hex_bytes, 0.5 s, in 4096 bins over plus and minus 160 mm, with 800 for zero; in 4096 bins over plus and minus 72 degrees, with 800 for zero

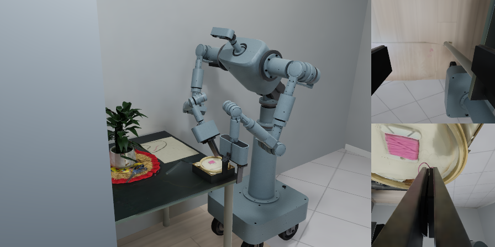R 164 769 1641, 43 81 -39, 68 -1 73, 0. L 209 750 1365, 0 100 3, -56 -2 83, 88. Camera 873, 0 34 94, 100 0 0

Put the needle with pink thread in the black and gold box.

854814872800804802FFF800800800800800800038
